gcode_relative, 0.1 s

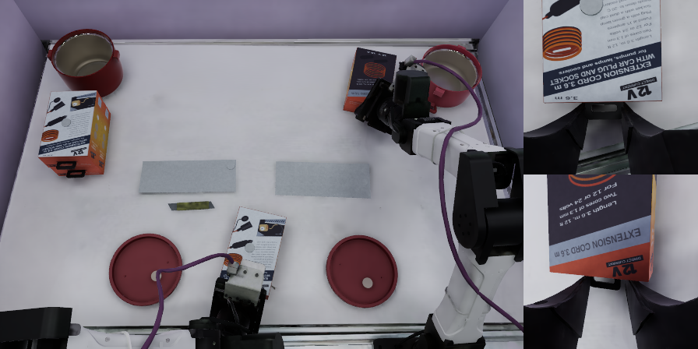R 536 -253 27, 76 8 -64, -22 -90 -38, 41. L 112 50 20, 75 -20 -63, -26 -96 -1, 38. Camera -2 28 854, 42 -3 -91, -3 -100 2

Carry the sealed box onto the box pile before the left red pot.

T1 G91 G1 X-0.7 Y0.6 Z0.0 A0.0 B0.0 C0.0 S30.8
T2 G91 G1 X0.0 Y0.0 Z0.0 A0.0 B0.0 C0.0 S31.6
